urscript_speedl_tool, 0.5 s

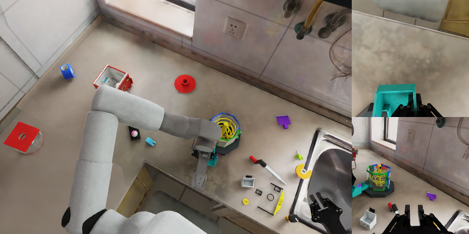R 455 812 77, -29 12 95, 94 -14 30, 14. L 108 982 249, 0 100 -1, -97 0 23, 4. Camera 1024, 0 91 41, 100 0 0

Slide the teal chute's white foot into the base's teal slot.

speedl(in_tool([0.000, 0.000, 0.000, 0.00, 0.00, 0.00]), a=5) # right
rq_move(205) # right
speedl(in_tool([-0.009, 0.001, 0.000, 0.00, -0.01, 0.04]), a=5) # left
rq_move(255) # left
